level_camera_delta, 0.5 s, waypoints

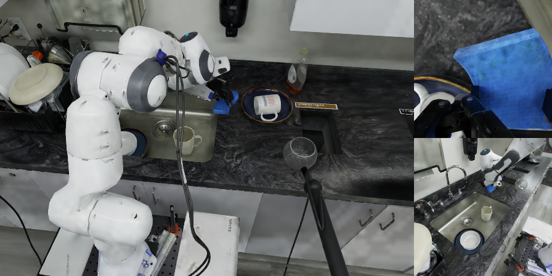R 74 864 882, 40 92 1, -68 29 68, 59. Camera 944, 0 78 63, 100 0 0

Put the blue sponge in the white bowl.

R284491447478499528460
